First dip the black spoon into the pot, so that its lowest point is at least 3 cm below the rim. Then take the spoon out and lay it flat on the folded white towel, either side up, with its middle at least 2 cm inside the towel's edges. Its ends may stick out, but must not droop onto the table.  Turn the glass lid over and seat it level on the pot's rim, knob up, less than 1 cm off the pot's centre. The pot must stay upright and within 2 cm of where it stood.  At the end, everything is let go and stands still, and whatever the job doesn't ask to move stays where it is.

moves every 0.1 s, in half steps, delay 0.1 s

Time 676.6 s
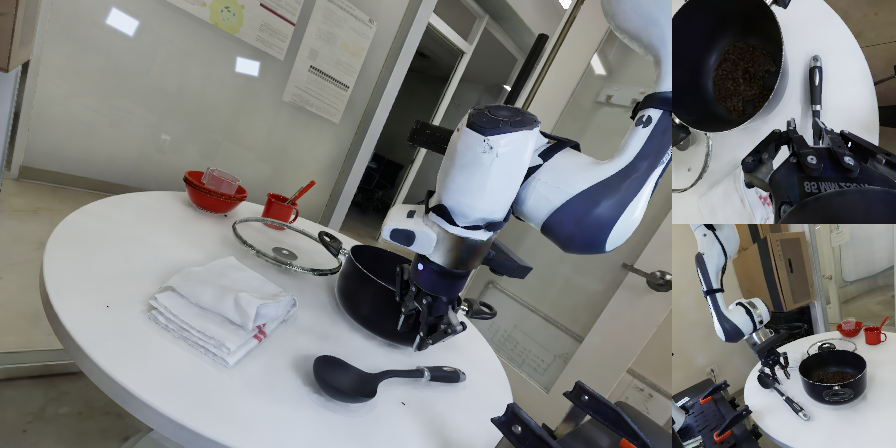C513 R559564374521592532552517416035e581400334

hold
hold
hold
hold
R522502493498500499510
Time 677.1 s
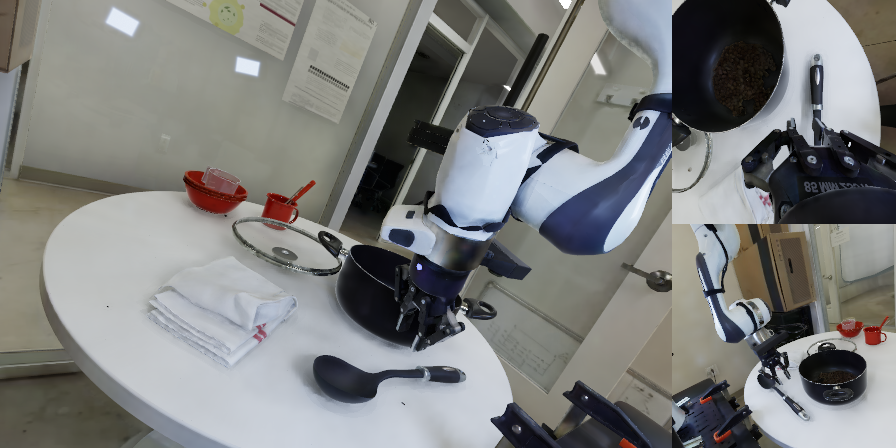C513 R559564374521593532552517416035e581400335

R547502487496500499510
R560504483495500497507
R563502479495500497500
R550500482
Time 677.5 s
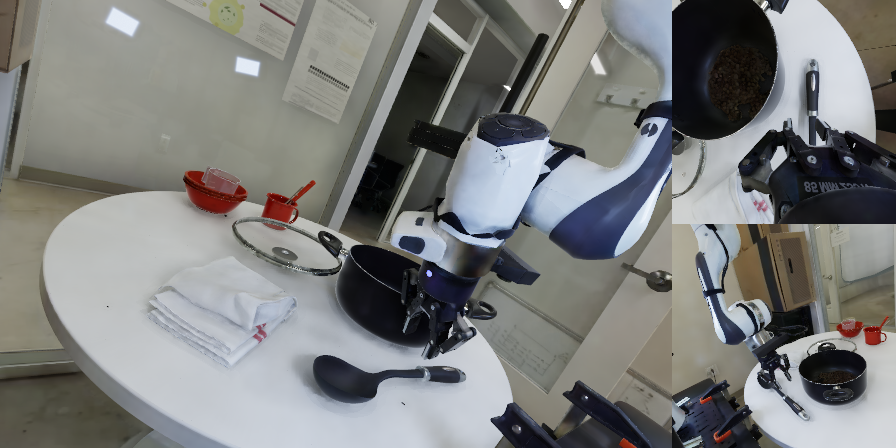C513 R565566373522593531553516417045e582400335

R539498483
R528494487
R521494489496502501500
R518508494
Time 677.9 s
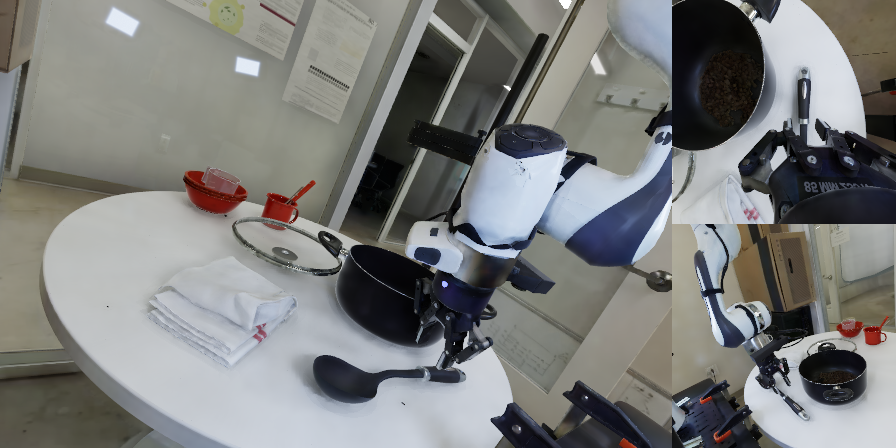C513 R569566372522593530553514417045e582401336

R518520501
R519534505
R518546511
R513550514
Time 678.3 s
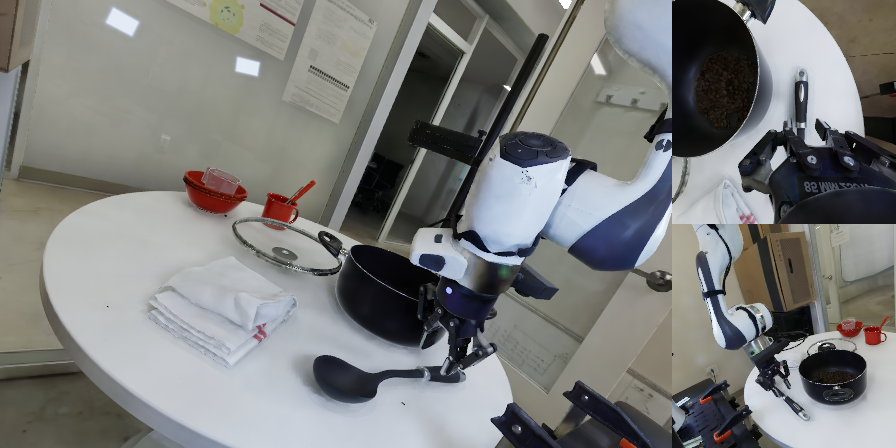C513 R572569372522593530554514417045e582403338

R511552515
R507546514
R505538512
R502528509
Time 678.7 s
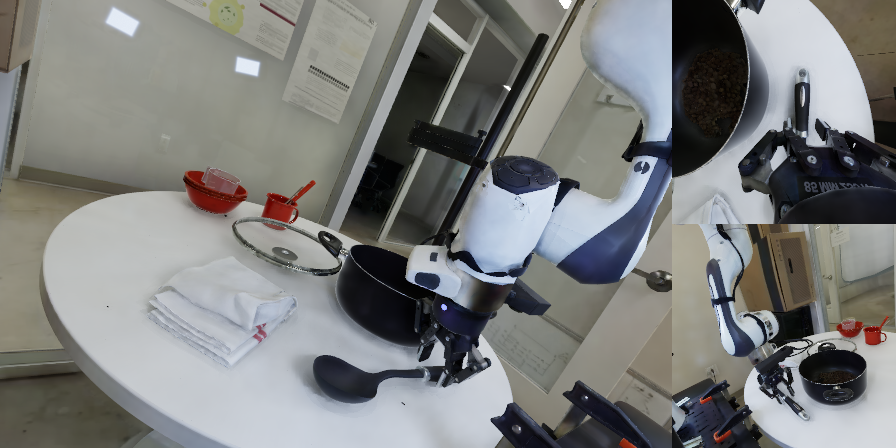C513 R574576374523593530553514417045e581408343

R500520506
R497512503499502502493
R497506503499502502493
R496504501499500502460
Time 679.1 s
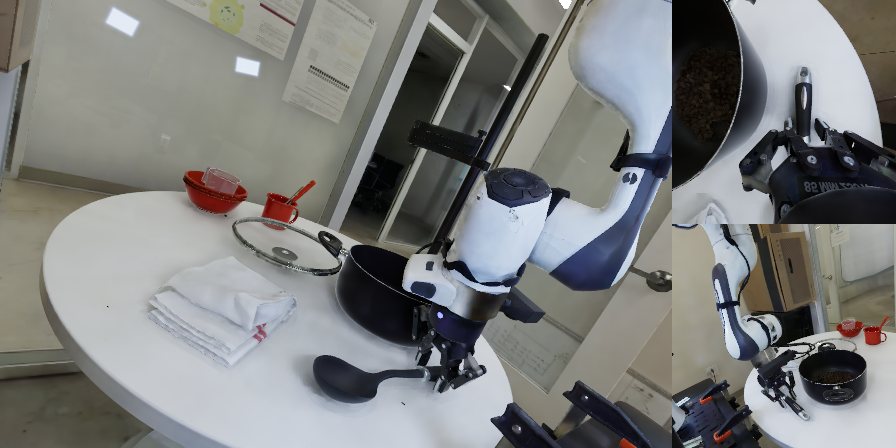C513 R574578375523593529553513416038e580410345

R496502501499500502461
R496500499499500502464
R496500499499502502474
R496500499499502502474
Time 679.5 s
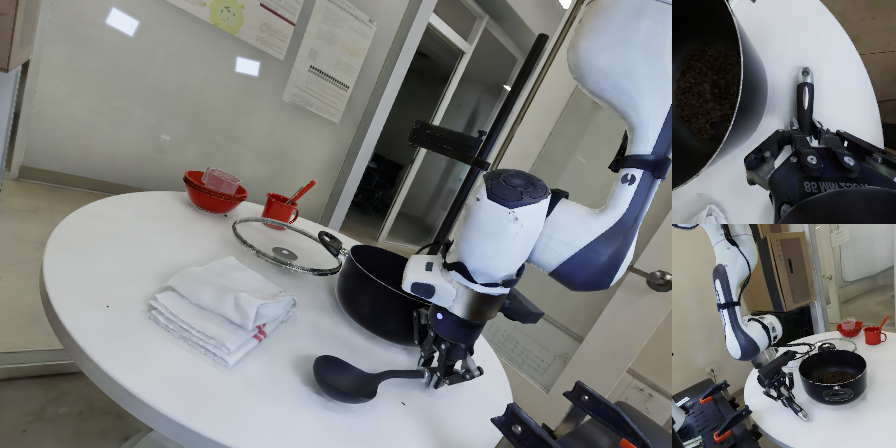C513 R574578375523593530554514417026e580411345

R496500499499502502474
hold
hold
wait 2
R498460501
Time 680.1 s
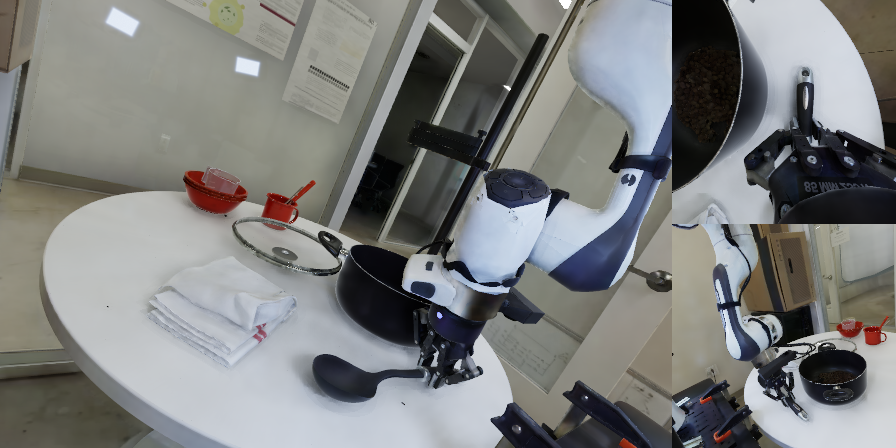C513 R574578375522593529553514416026e581410345

R499420504501500496490
R504384516503500488490
R512354524508500479490
R523340531511498472490
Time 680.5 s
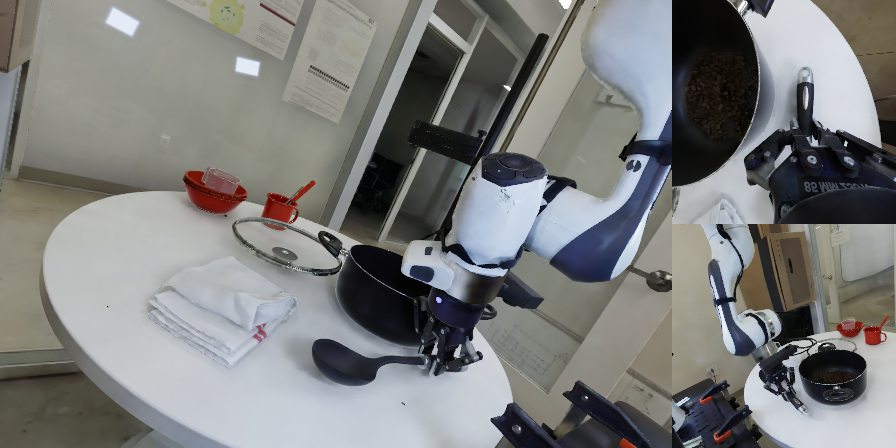C513 R572570379525592529552513415026e583404340

R530338528513498466490
R528380511509498473490
R524422494505498481490
R523460481501498488490
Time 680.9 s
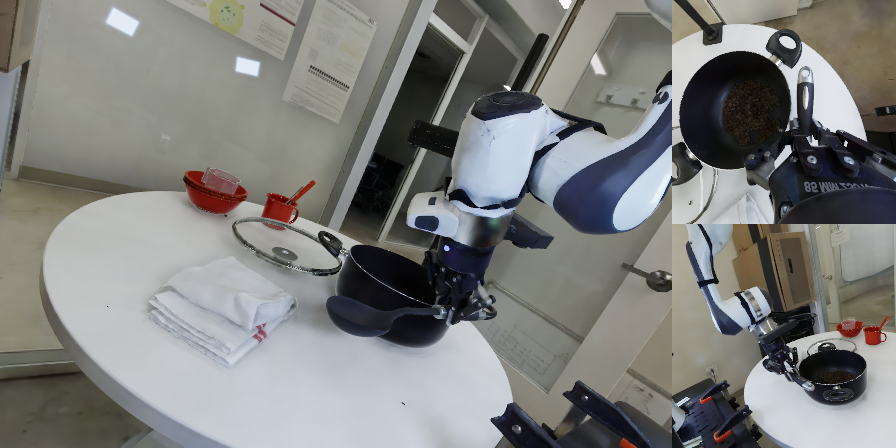C513 R573552385534587535553513416026e588394330

R523480481499500489490
R521486485498500491490
R516484488498500491490
R511484490500500494490
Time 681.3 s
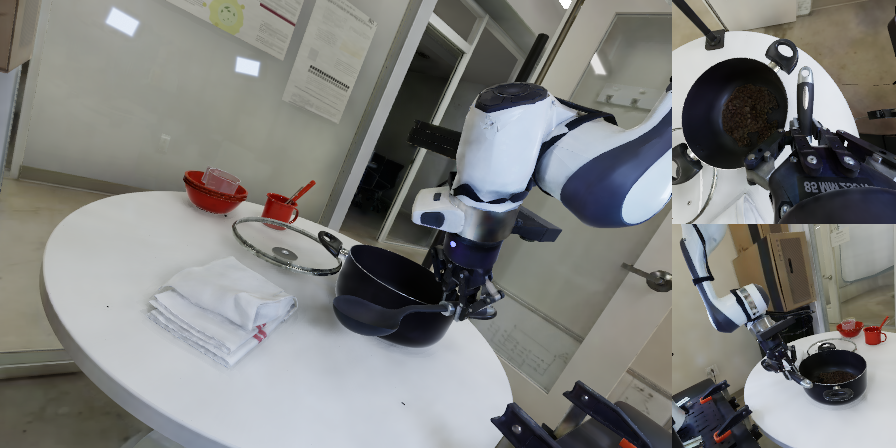C513 R575551383537586534553510416026e589392327

R506486493
R503490497
R504494499
hold
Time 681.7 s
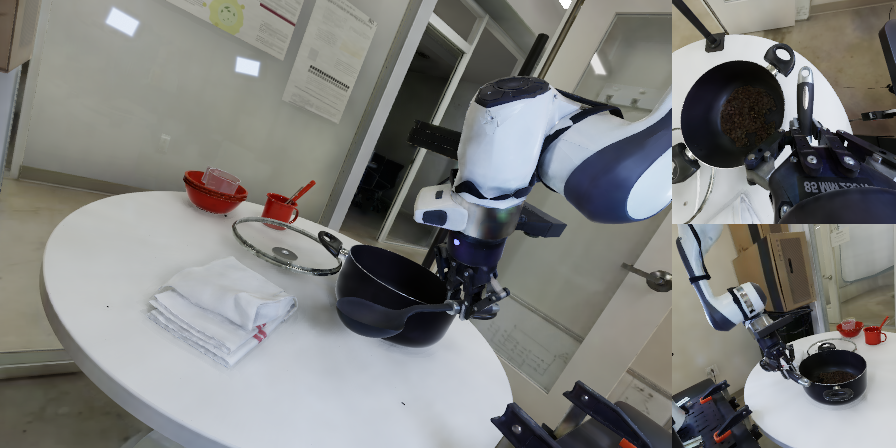C513 R576549382538586535554510416026e589391325

R501502502
R499504502
R498504501
R498504501
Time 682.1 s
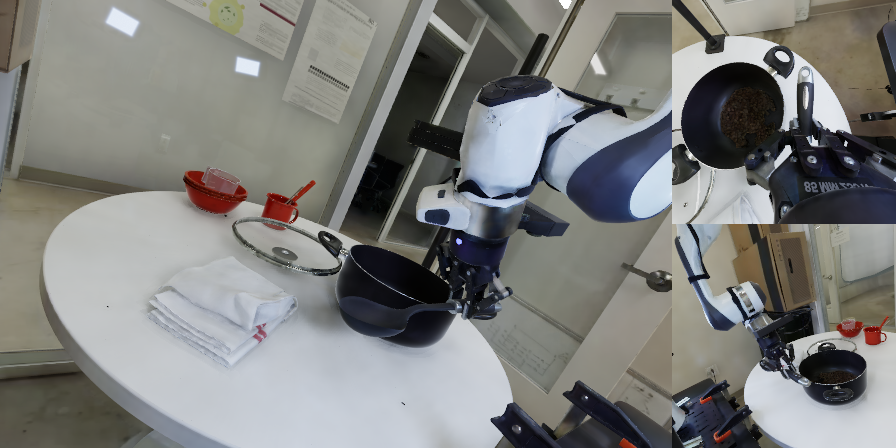C513 R576549382539585535554510416026e589391325

R498504501
R498504501
R498504501
R498504501
R498504501
R498504501
R498504501
R498504501
R498504501
R498504501
R498502501
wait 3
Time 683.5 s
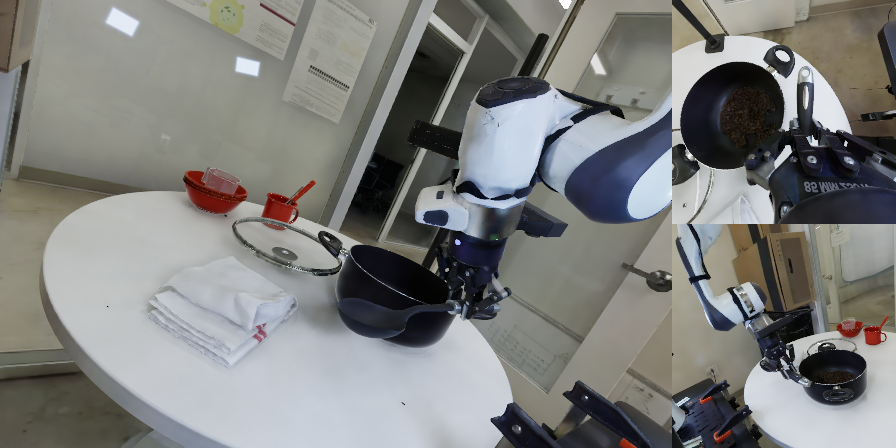C513 R576549382539585535554510416026e590391325

hold
R506464531501500496490
R515428560503500490490
R526396591506500485490
R536376607509500480490
R543376613508500477490
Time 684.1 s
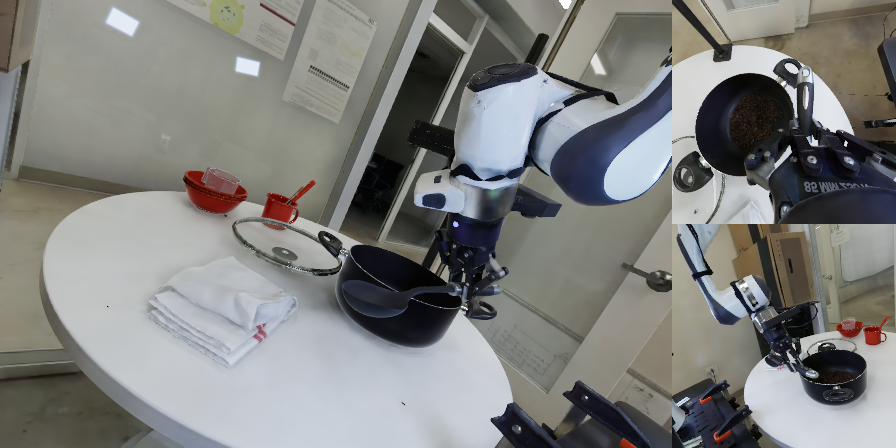C513 R577540394543583536553509416026e592389323

R548384616509500475490
R549398622507500473490
R551410627508502471490
R551432635508502469490
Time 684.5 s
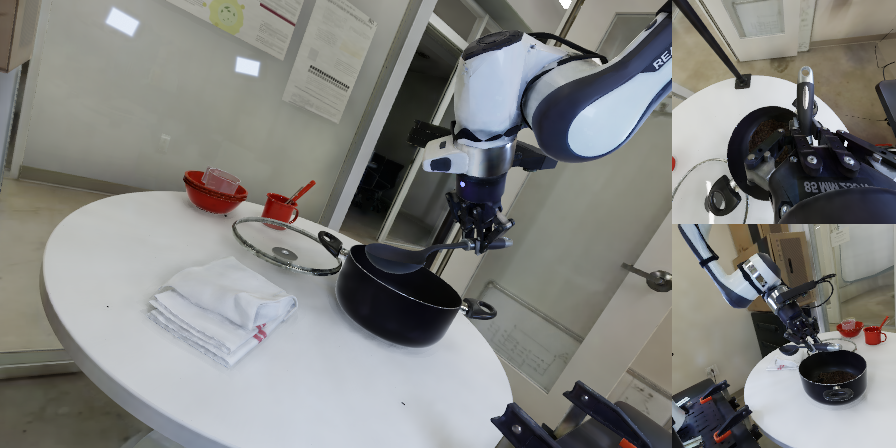C513 R583523412552575540554507416026e594388322

R550454641508502469490
R544506625506502470490
R538546609506502470490
R528582582505500474490
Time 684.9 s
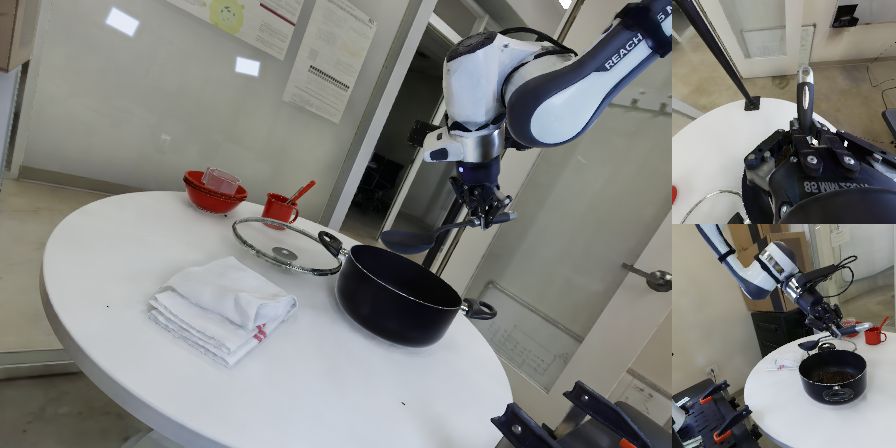C513 R588519429561567542553504416026e591393329

R521598563506500477490
R516590550506502483490
R512574540508502486490
R511550536507502487490
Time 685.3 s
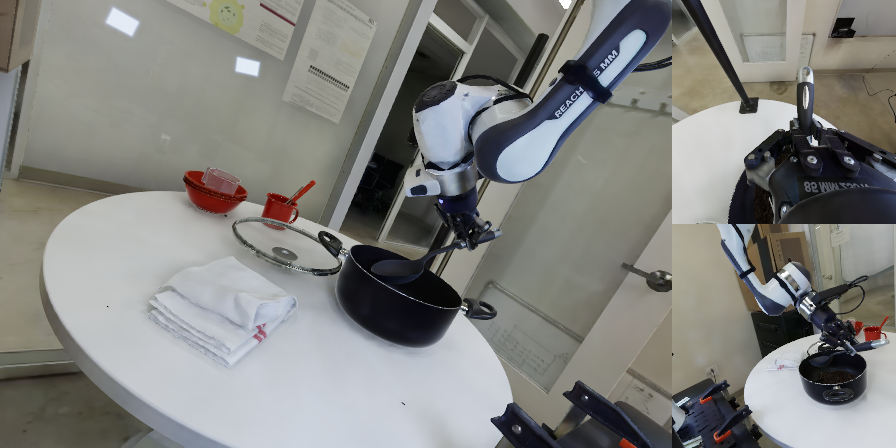C513 R590534435566562541553499415026e584403339

R510532532509500490490
R510516525508500492490
R509506521506500491490
R508498517506500493490
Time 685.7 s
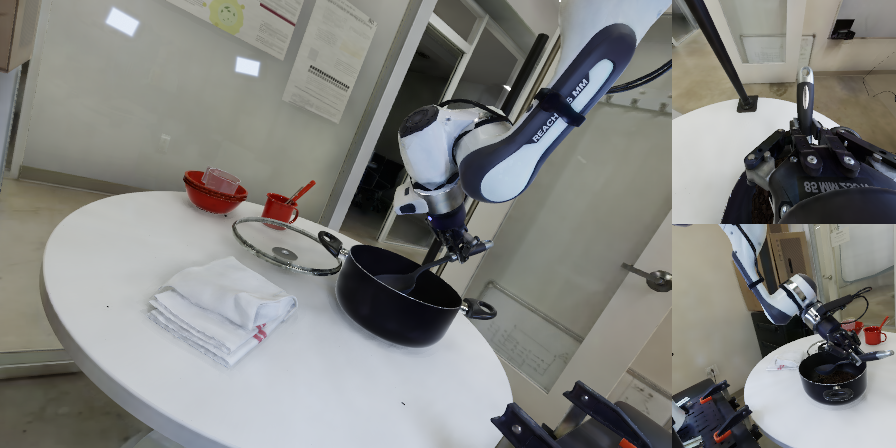C513 R590540437568560542553499415026e581408343

R509494513506500493490
R510490511506500493490
R510490509505500495490
R510490509505500495490
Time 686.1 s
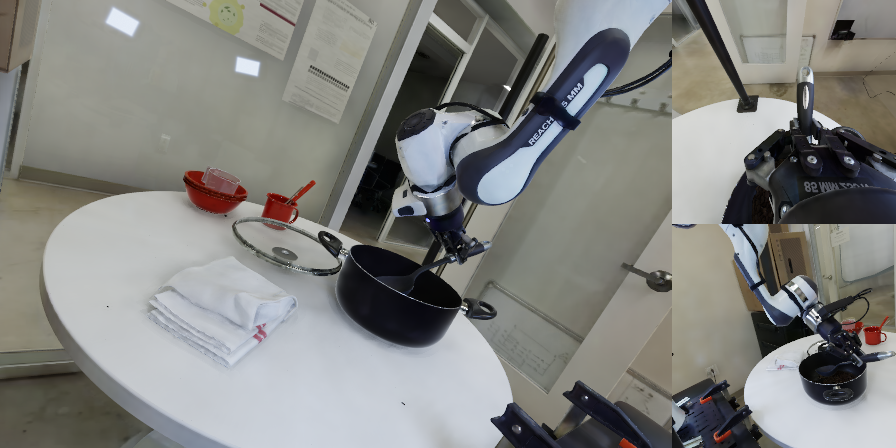C513 R590541437568560542553499415026e580409344

R510490509505500495490
R508492508505500495490
R505496505
hold
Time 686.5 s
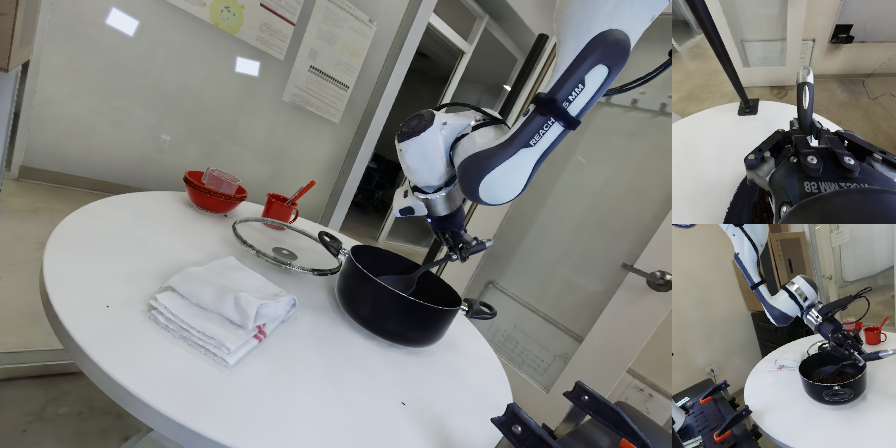C513 R592539439569558544553500415026e580409344

hold
hold
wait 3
R497454497497498505490
R493410496493498511490
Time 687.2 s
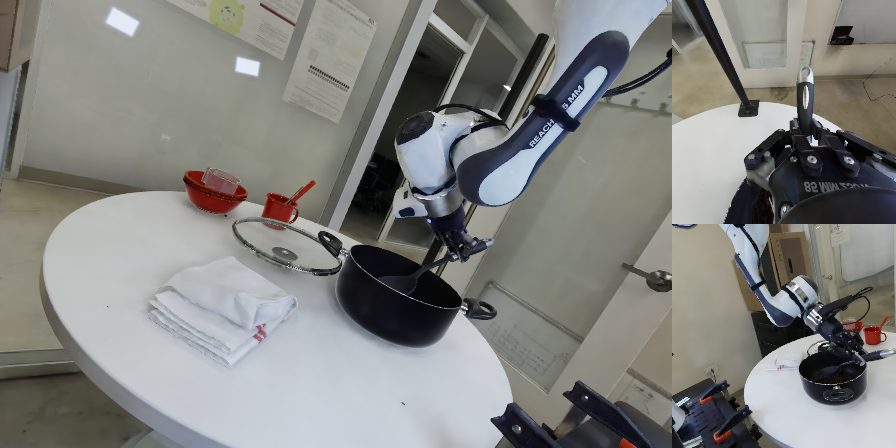C513 R592539439569557544553500415026e581408343

R486370490489496518490
R484348475484496523490
R455376445481494526490
R424414418480494530490
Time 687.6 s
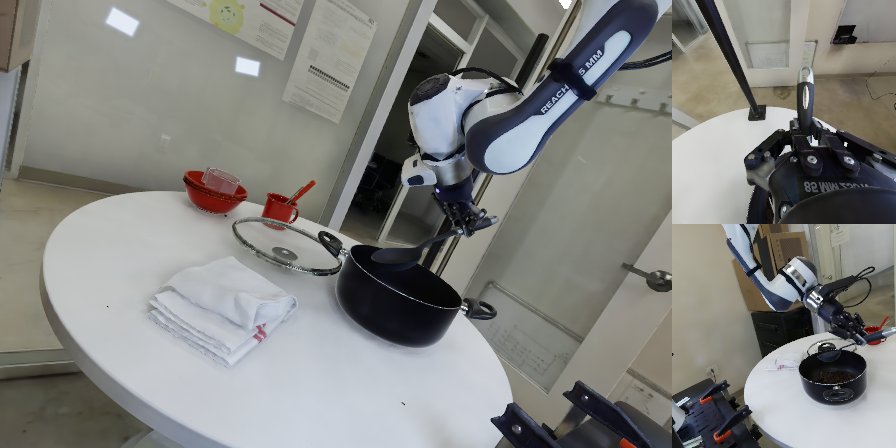C513 R588521441565563543554502416026e585400337

R394470400480492528490
R377512393481492526490
R374534397481492524490
R373542403482494522490
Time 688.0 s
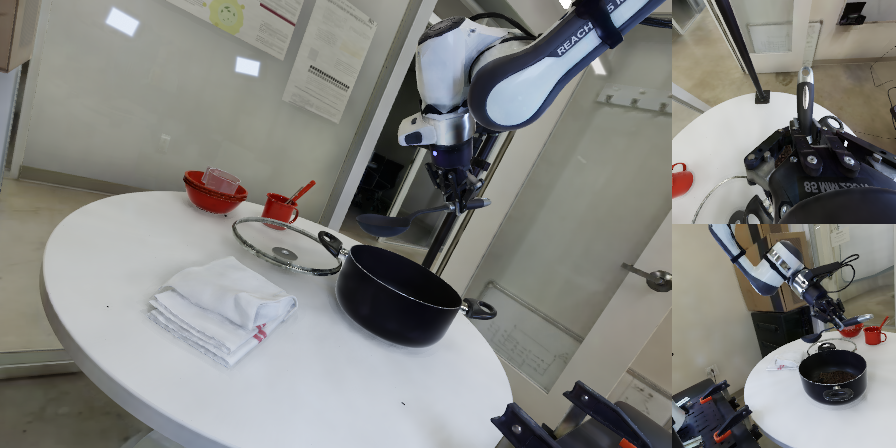C513 R570518428556573540556502418026e588394329

R373542409484494523490
R372542413486496523490
R369544416488496524490
R368544418487496526490
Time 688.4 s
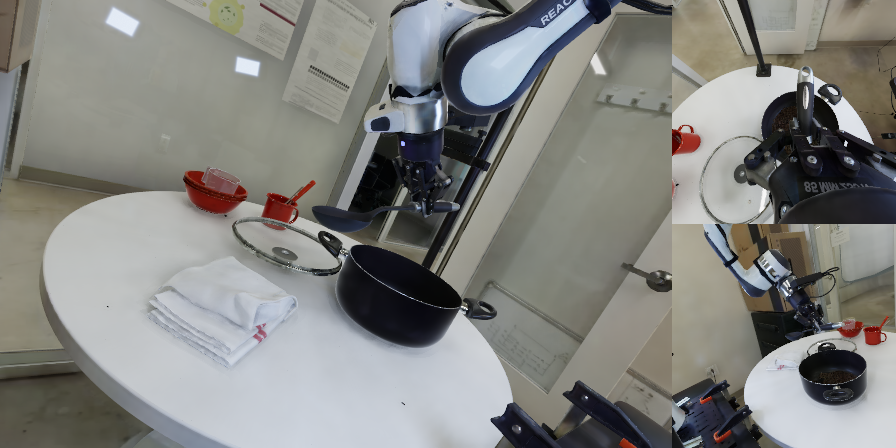C513 R550523415548580537559502419026e584394327

R366544421487498526490
R363544425488498524490
R360544428488498524490
R358546428488498524490
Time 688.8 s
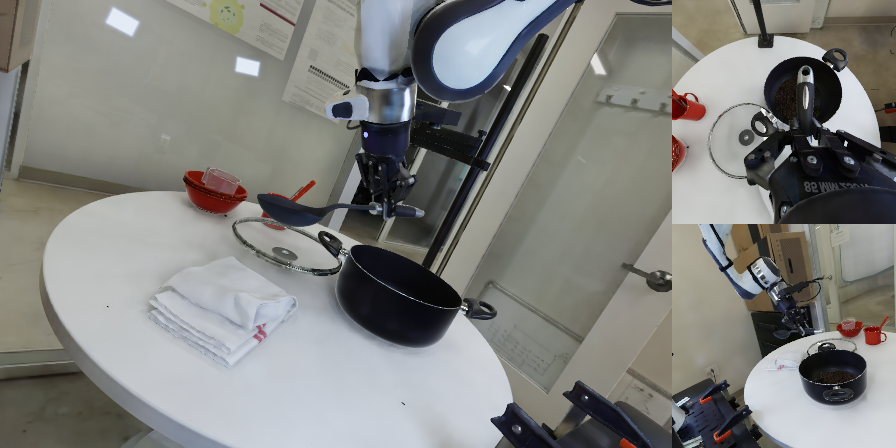C513 R530529402539586534561504421026e579397327

R362560433488498524490
R368574436488498524490
R393588451489500520490
R415598463489500518490
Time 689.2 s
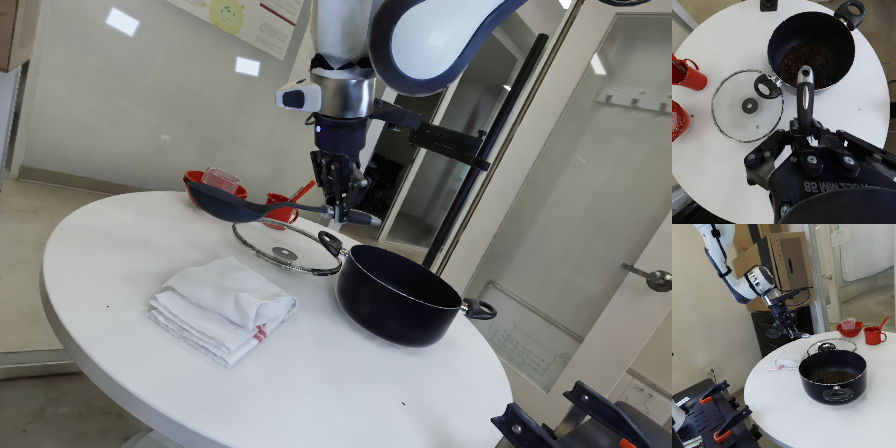C513 R512538391530590531562506422026e572402329

R438606477490500514490
R453608490493500513490
R467608500495500511490
R475608508497500510490
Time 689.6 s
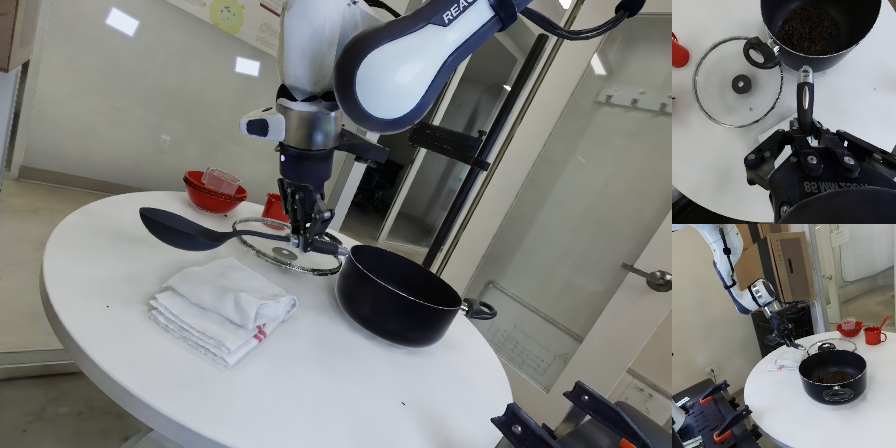C513 R506554386527593526562504421026e565411333

R480588511500500508490
R480566511500500508490
R480540513502498507490
R480520513502498507490
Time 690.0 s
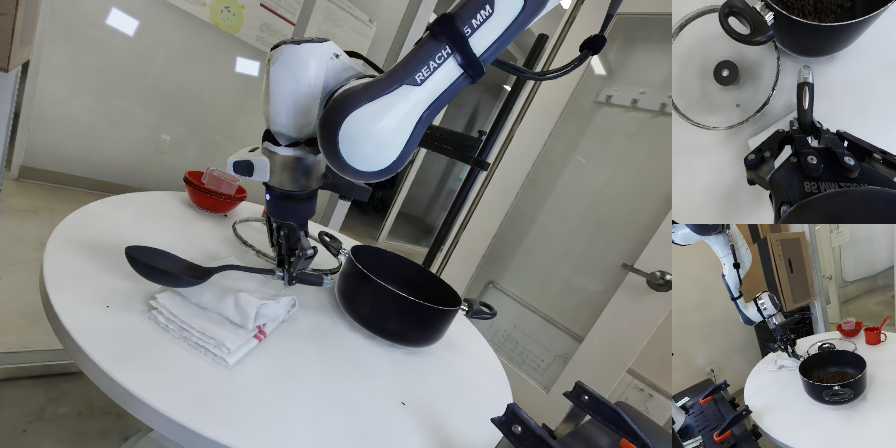C513 R506567386526593524561504421026e561419337

R482506512502498507490
R483500510502498507490
R485498509502498507490
R487498509503498505490
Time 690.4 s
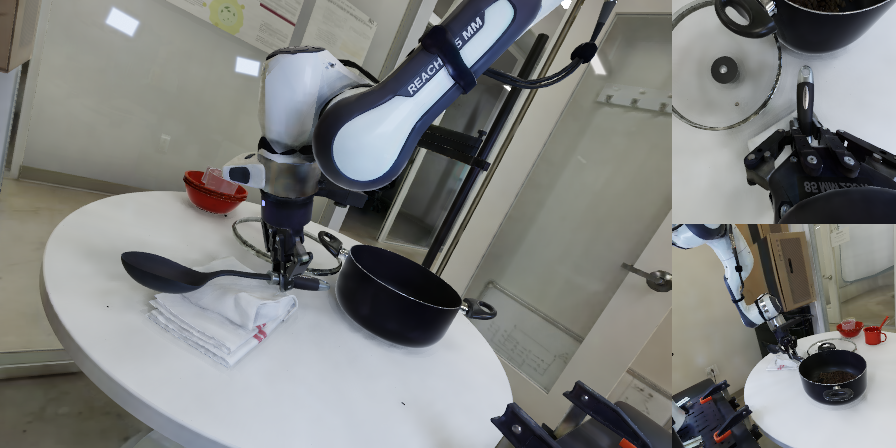C513 R505568387526593525561504421026e561420337

R487498509503498505490
R488498507503498505490
R490498506
R493498504
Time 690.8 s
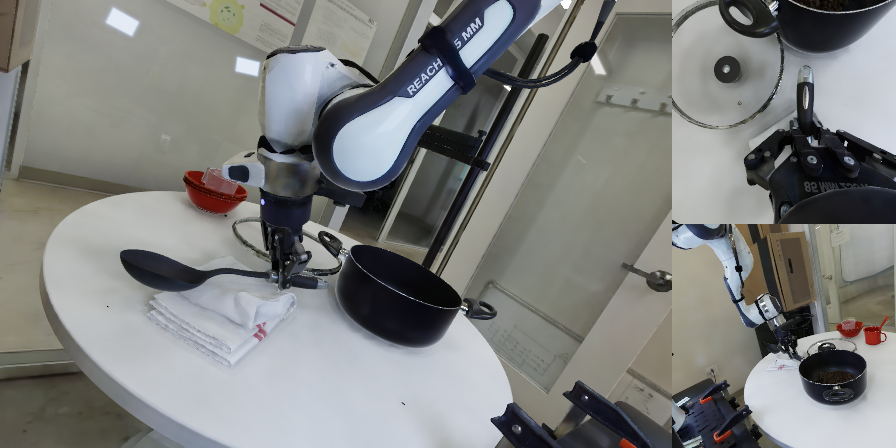C513 R504568388524594526562506421026e560420337

R498500501
hold
hold
hold
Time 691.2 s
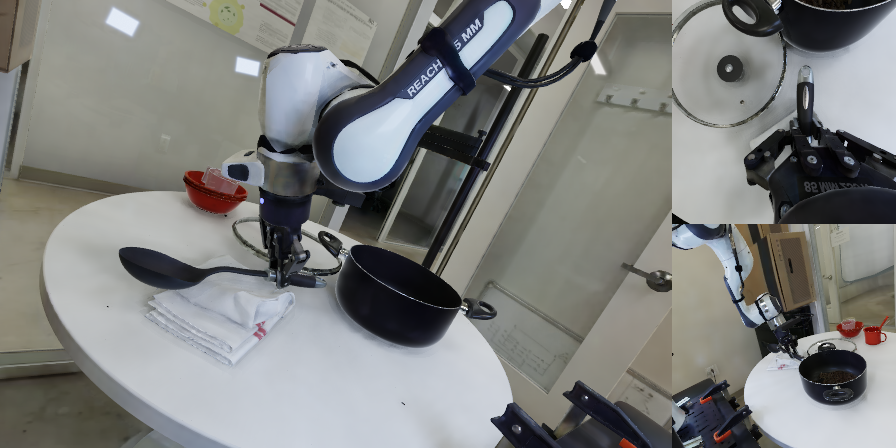C513 R504568388523594526562507422026e560420337

hold
R500500500500500500519
R500500500500500500519
R500500500500500500519
R502500499500500500510
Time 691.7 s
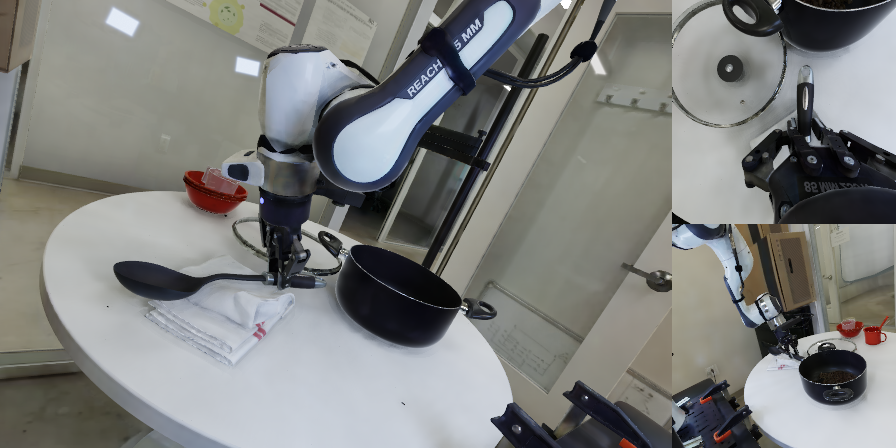C513 R503568388523594526562507422043e560420337

hold
hold
hold
hold
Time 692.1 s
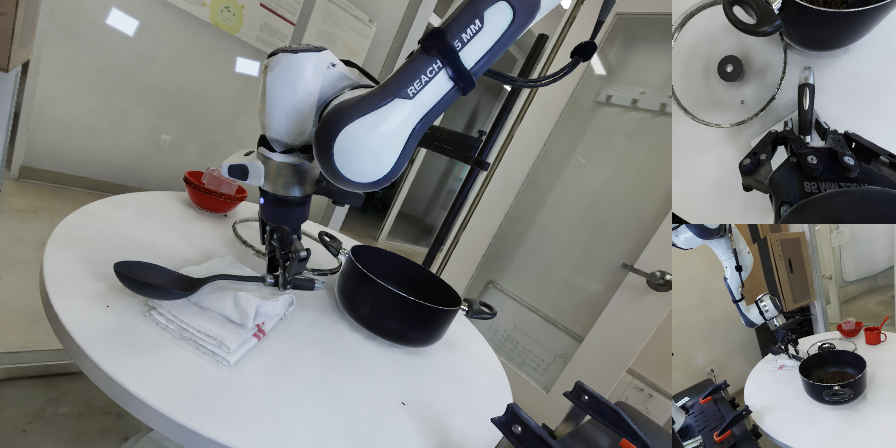C513 R503568388523594526562507422044e560420337

hold
hold
hold
hold
R500456500503508503500
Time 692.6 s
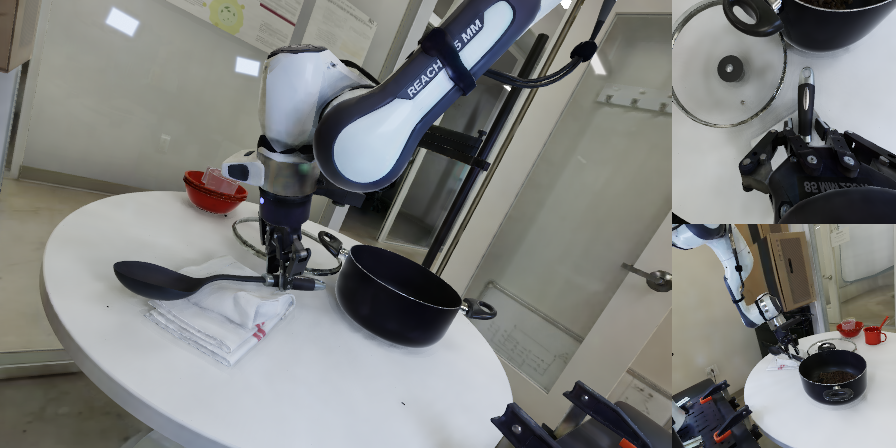C513 R504568388523594526562507422044e560420337

R498414501507516504500
R485398511516530508500
R478394513522542510500
R471422515525552509500
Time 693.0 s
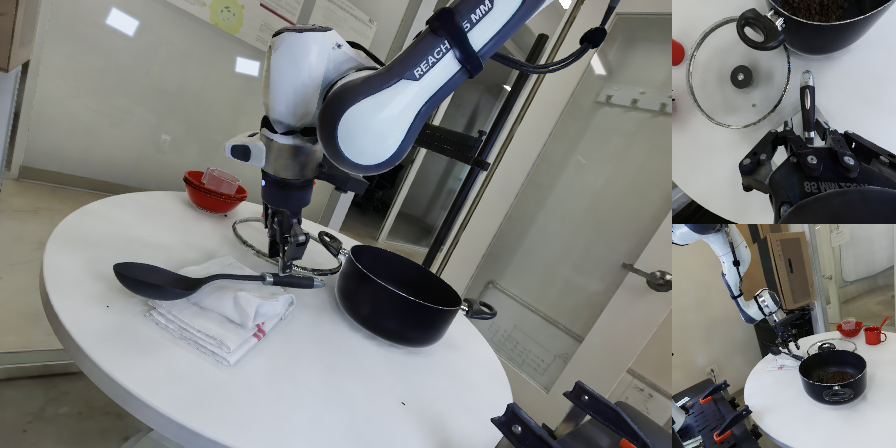C513 R500558391521593531552516416044e561416334

R466452518527558509500
R458474526529562510500
R452486535529564510500
R444496539529564510500
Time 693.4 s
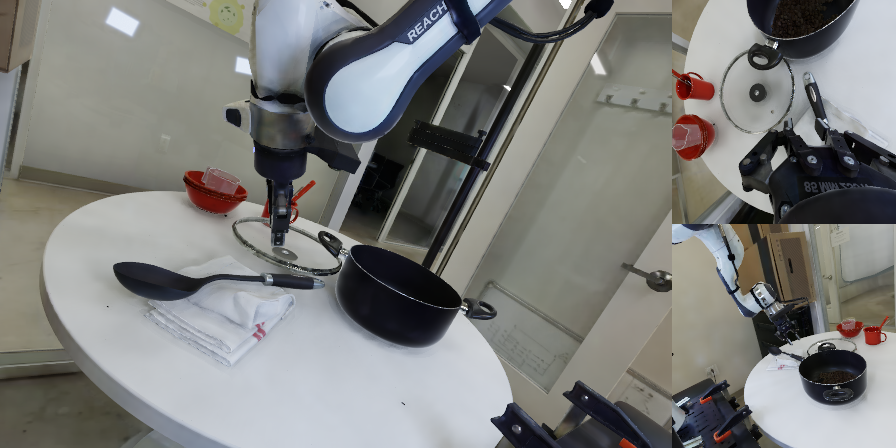C513 R494551394524589538524533409044e558415329

R441500543530564512500
R439504542530564512500
R439506542530564512500
R439508542530564512500
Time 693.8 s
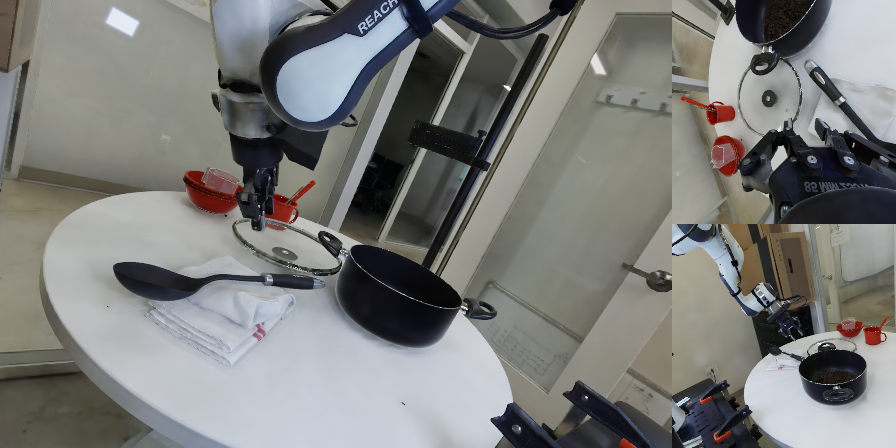C513 R486549400529585545492549413044e551423326

R441512543530564512500
R449524538528562511500
R454534535526560511500
R468546527521550508500
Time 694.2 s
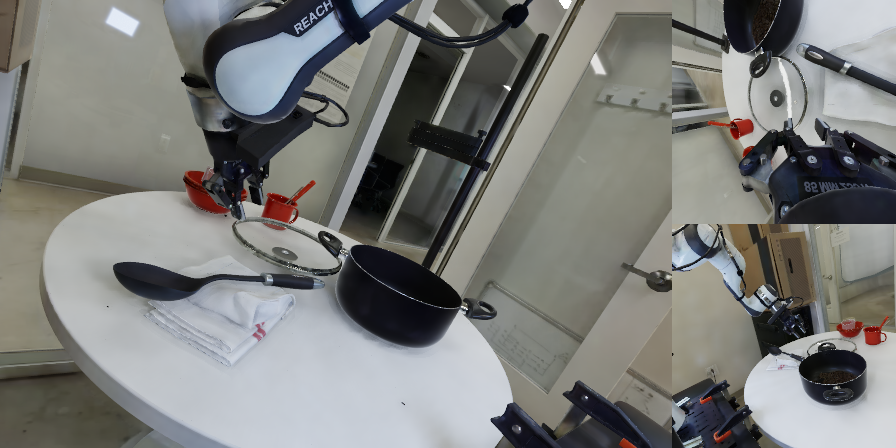C513 R479550405537580548464560429044e545434325

R478552521515540506500
R488548513510530503500
R493538511506526502500
R497526505502520501500
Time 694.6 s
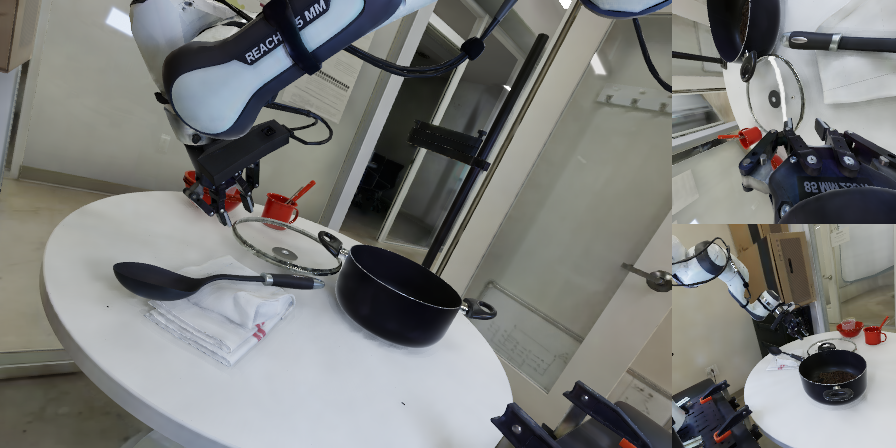C513 R476556408541577549451564441044e541446325

R498518501500516500500
R501512498499512498500
R503508497497510497500
R505506495495508497500
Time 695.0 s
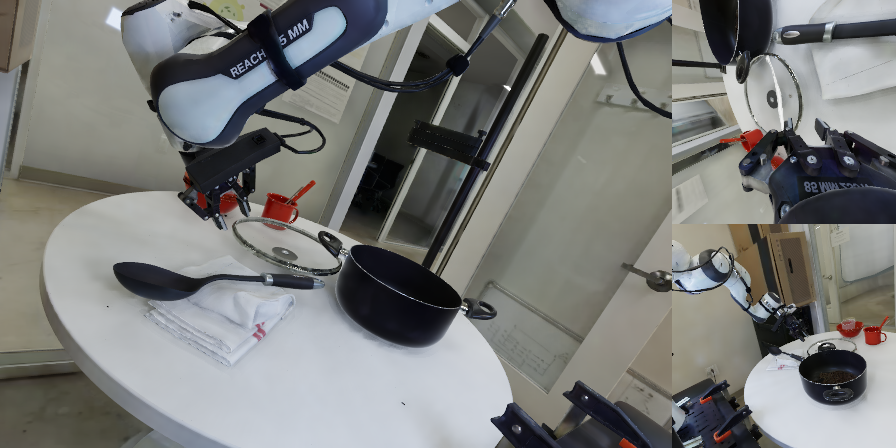C513 R475558409542576549448565444044e540451325

R508506494495506497500
R510506494495506497500
R510506494495506497500
R507504496495506497500
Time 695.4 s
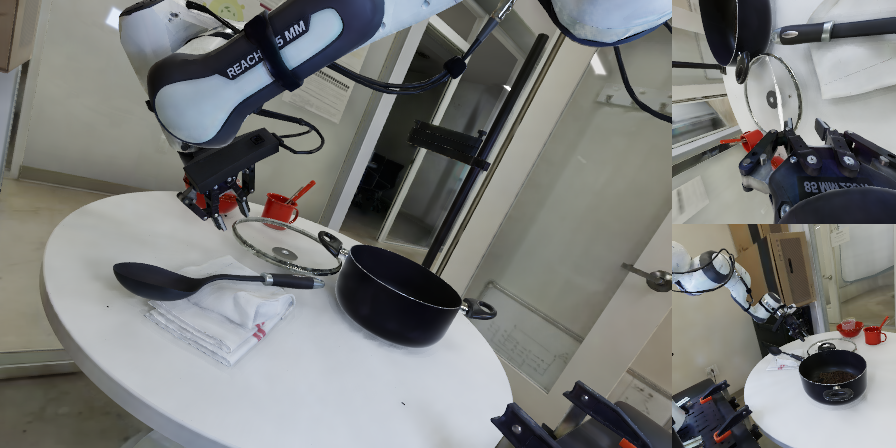C513 R475558409543576548447565445044e540452325

R503504497
hold
hold
hold
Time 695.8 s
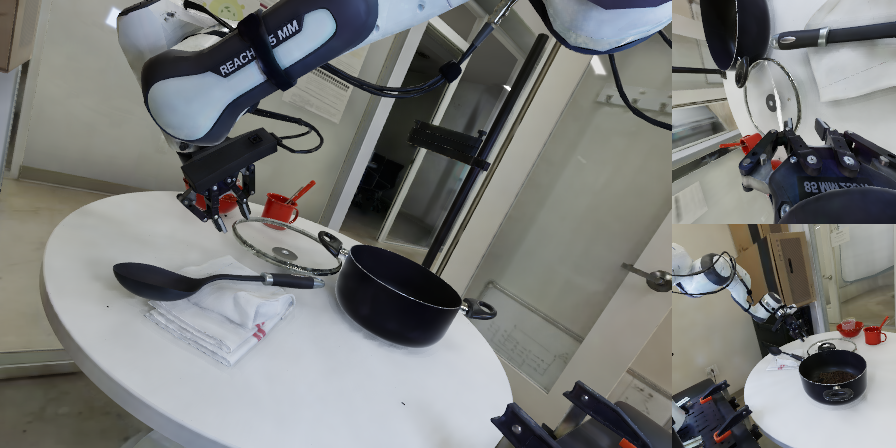C513 R475559408545576546447564445044e540454325

hold
hold
hold
hold
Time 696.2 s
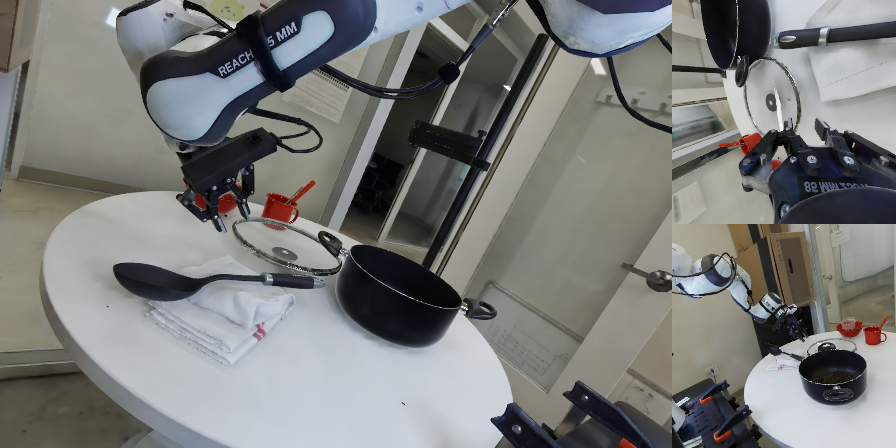C513 R475559409545576546447564445044e540455326

R513518512
R523538523
R529554530
R530562535
R520556534
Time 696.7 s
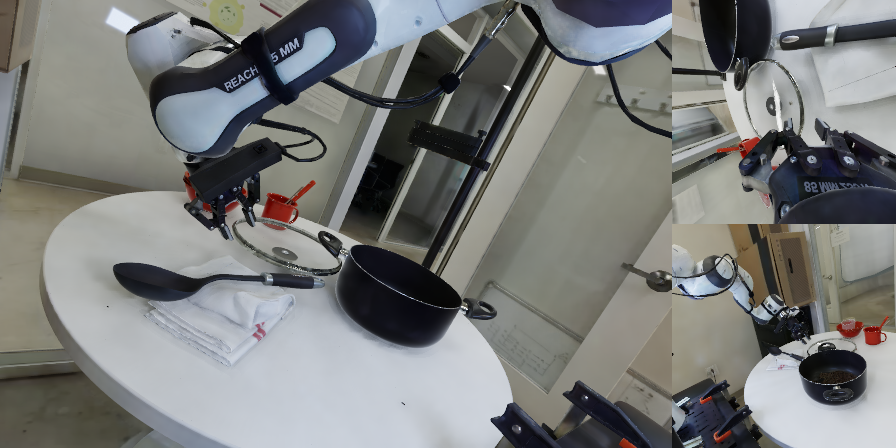C513 R481564411547576545447565445044e541457327

R511546530501496504500
R502532523503496505500
R495522517503494505500
R491514512503494505492
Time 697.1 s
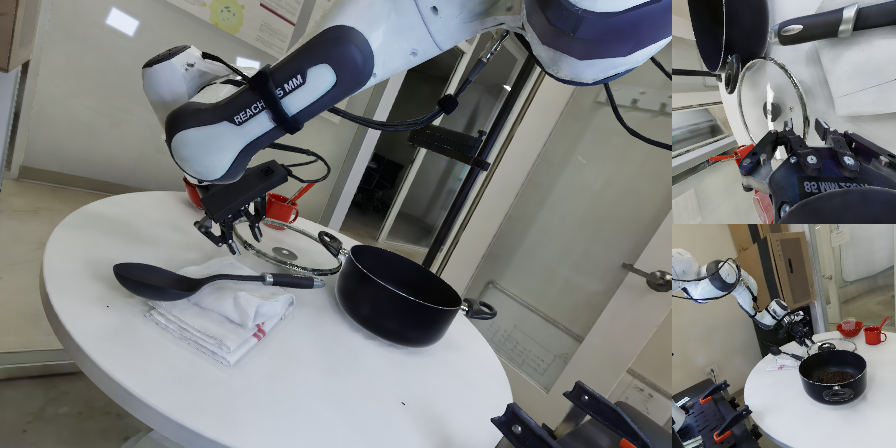C513 R484570415547576545447565445044e542460329

R489510510503496505492
R492508508503496505491
R491508510
R492506508501496502464
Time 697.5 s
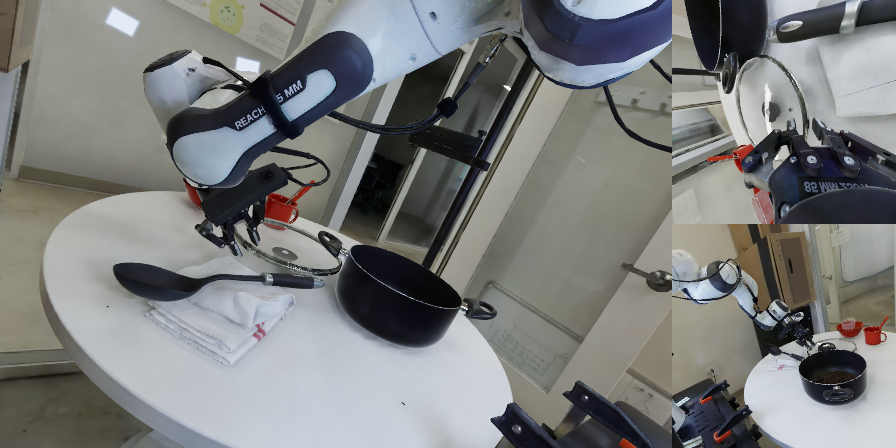C513 R484571415546576545447564445032e542461329

R492506508501496502467
R492506508501496502471
R494506507501496502481
R494506507501496502481
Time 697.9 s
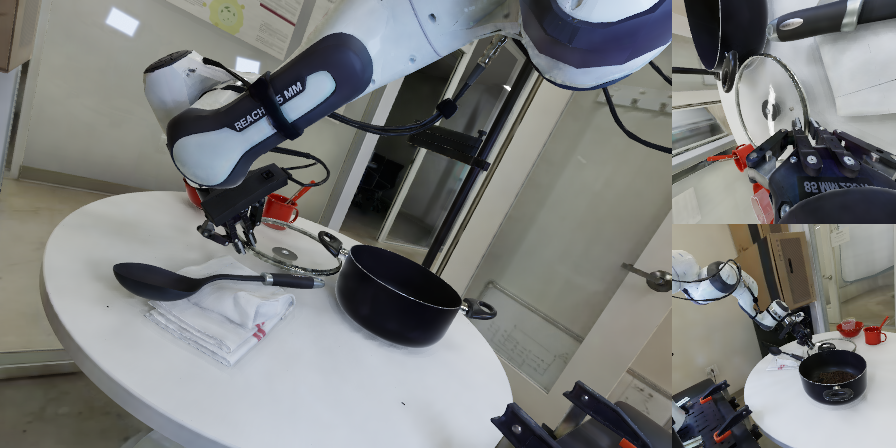C513 R484571415546576545447564445019e542461329

R494506507501496502481
R495506505
R495506505
R498504501
hold
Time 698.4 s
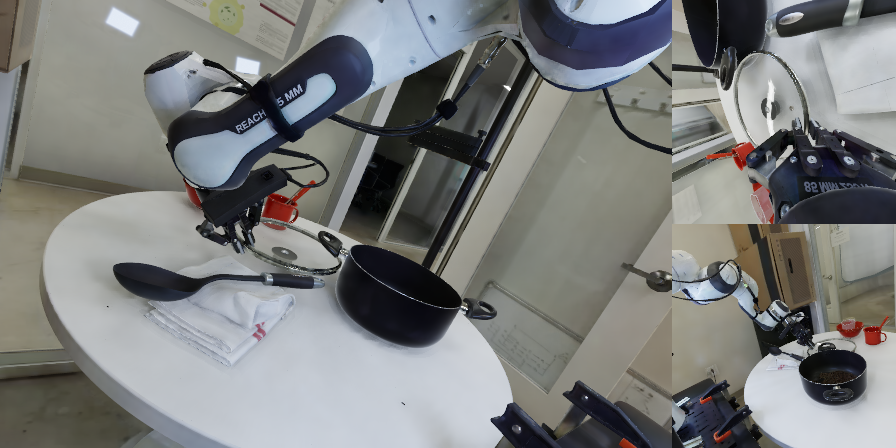C513 R483571416545577546448564444019e542461329

R493486496
R484468492
R472450489499502502490
R465432483497502503490
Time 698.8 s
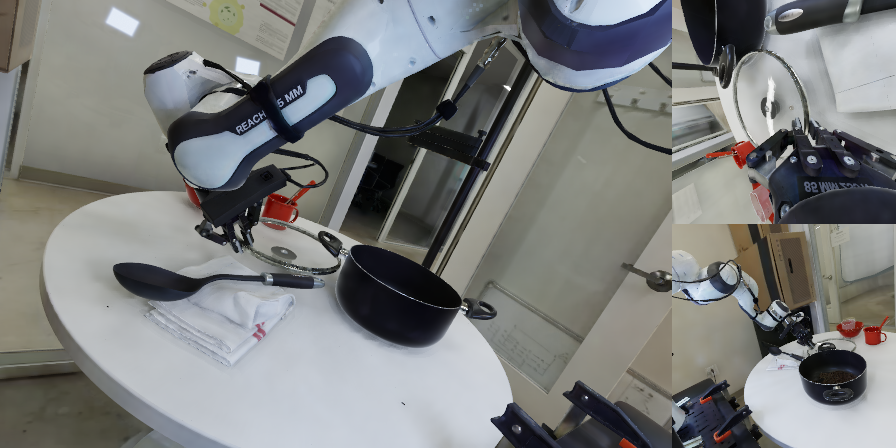C513 R481571416543577547447564444019e542461329

R460410479493502504490
R461394473488504507490
R466380471483506508490
R473372468479506511490
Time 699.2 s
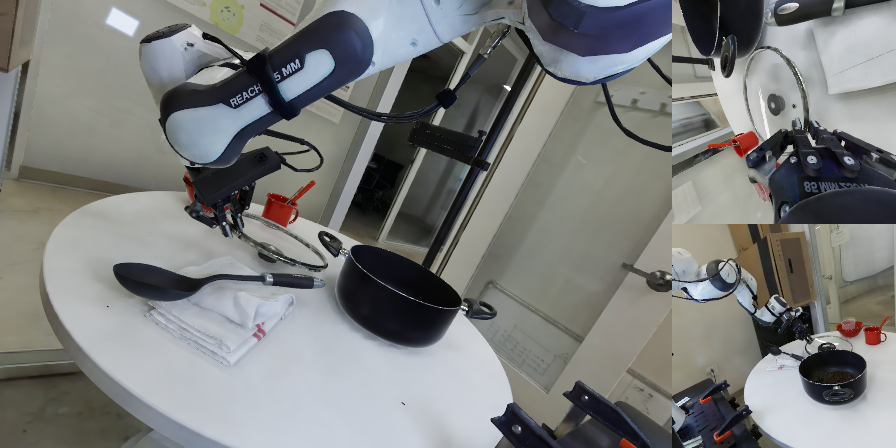C513 R473562415537581545444559441018e542457330

R484362465474506512490
R496358462471506515490
R504352460469504517490
R508350454467504516490
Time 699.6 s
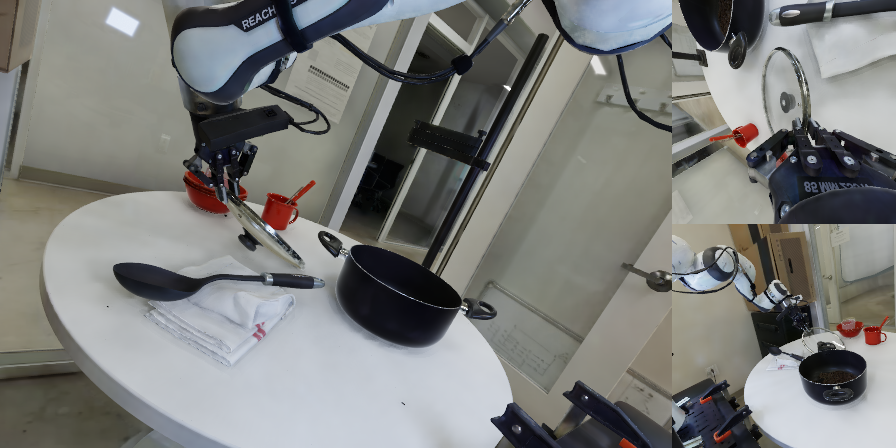C513 R467546415529589536438546436017e545446332

R508350453466502518490
R509352449466502518490
R514350446466502520490
R520348445466500520484
